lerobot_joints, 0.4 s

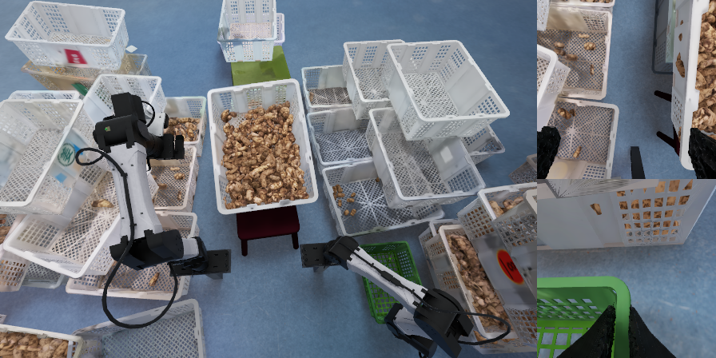R joints -138 156 57 47 -43 -30, -223 -582 124, 12 -80 -59, -99 -3 -16, 12. L joints 12 77 98 -85 6 11, 271 274 607, 44 0 -90, -1 -100 -1, 94. Camera -170 -18 1214, 47 -1 -88, -6 -100 -2
{"right_j1.pos": -138.4, "right_j2.pos": 156.1, "right_j3.pos": 56.6, "right_j4.pos": 47.0, "right_j5.pos": -43.2, "right_j6.pos": -30.4, "right_grip.pos": 13, "left_j1.pos": 12.2, "left_j2.pos": 77.2, "left_j3.pos": 98.1, "left_j4.pos": -85.1, "left_j5.pos": 5.5, "left_j6.pos": 11.1, "left_grip.pos": 100}

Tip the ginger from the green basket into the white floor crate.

{"right_j1.pos": -138.4, "right_j2.pos": 160.4, "right_j3.pos": 58.8, "right_j4.pos": 48.5, "right_j5.pos": -42.8, "right_j6.pos": -30.9, "right_grip.pos": 0, "left_j1.pos": 12.2, "left_j2.pos": 77.2, "left_j3.pos": 98.1, "left_j4.pos": -85.1, "left_j5.pos": 5.5, "left_j6.pos": 11.1, "left_grip.pos": 100}
